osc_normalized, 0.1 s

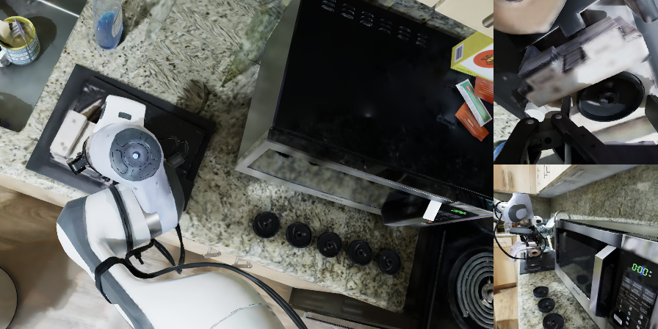R 691 273 86, 28 20 -94, -56 83 1, 74. Camera 452 208 1006, 21 -25 -95, -5 -97 24

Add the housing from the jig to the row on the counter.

[0.000, 0.000, 0.000, 0.000, 0.000, 0.000, -0.69]
